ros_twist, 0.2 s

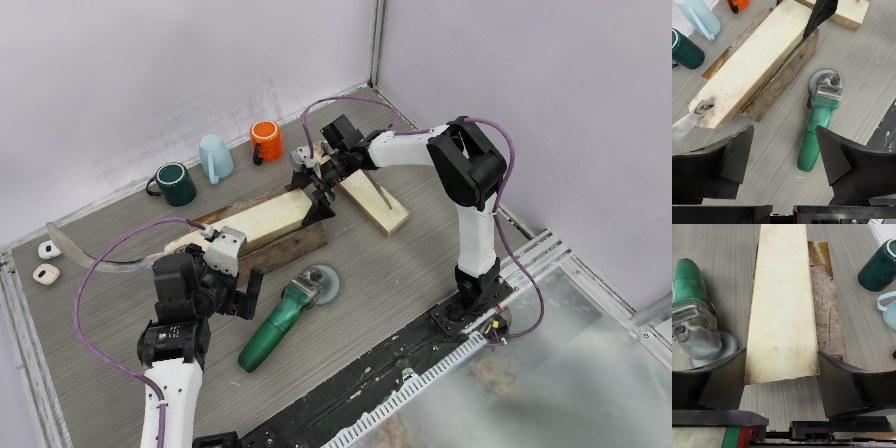R 387 -86 119, 11 92 -38, 99 -12 2, 84. L 252 129 206, 52 -67 -54, -81 -58 -6, 84. Camera -163 177 969, 45 -31 -84, -56 -83 0

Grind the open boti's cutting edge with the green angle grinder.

right_twist: {linear: {x: 0.000, y: 0.000, z: 0.000}, angular: {x: 0.00, y: 0.00, z: 0.00}}
right_gripper: {position: 0.062}
left_twist: {linear: {x: -0.086, y: -0.153, z: -0.045}, angular: {x: 0.33, y: 0.34, z: -0.69}}
left_gripper: {position: 0.088}
